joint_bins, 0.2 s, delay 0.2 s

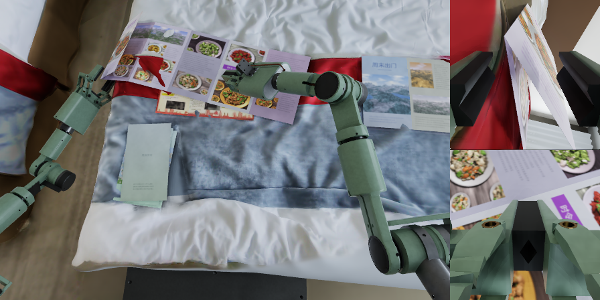R joints 148 -94 -80 -36 39 57 -56, 719 -13 35, 43 63 -64, 82 -57 0, 0. L joints 62 82 -64 -34 -22 -33 -115, 743 378 -22, 92 -38 -4, 14 22 96, 47. Camera 302 -70 734, 27 7 -96, 7 -100 -6

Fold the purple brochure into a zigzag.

128 128 128 128 128 128 128 0 129 128 127 126 128 130 130 163
